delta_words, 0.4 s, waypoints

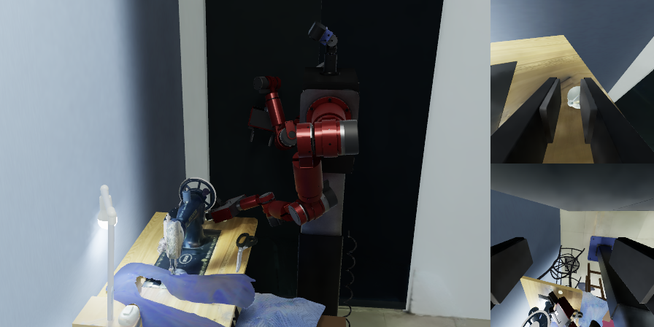R 72 718 2272, -22 97 4, 97 22 -10, 78. L -140 905 1878, -80 46 40, 45 1 89, 19. Camera 932, 0 34 94, 100 0 0

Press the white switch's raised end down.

L right 13 up 14 near 6 open 18
